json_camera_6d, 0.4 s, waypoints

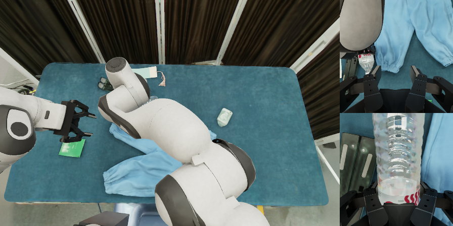R -180 -39 911, -1 36 93, 10 93 -36, 60. L -281 42 651, 41 22 89, -14 97 -18, 51. Camera 865, 1 -36 -93
{"right": {"position": [-0.180, -0.039, 0.911], "rotation": [0.995, -0.089, 0.048, 0.101, 0.927, -0.361], "gripper": 0.060}, "left": {"position": [-0.281, 0.042, 0.651], "rotation": [0.903, 0.058, -0.427, -0.145, 0.974, -0.175], "gripper": 0.051}}

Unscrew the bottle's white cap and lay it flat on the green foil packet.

{"right": {"position": [-0.145, -0.053, 0.781], "rotation": [0.934, 0.032, 0.355, 0.105, 0.927, -0.359], "gripper": 0.020}, "left": {"position": [-0.281, 0.042, 0.652], "rotation": [0.903, 0.058, -0.426, -0.145, 0.974, -0.175], "gripper": 0.051}}
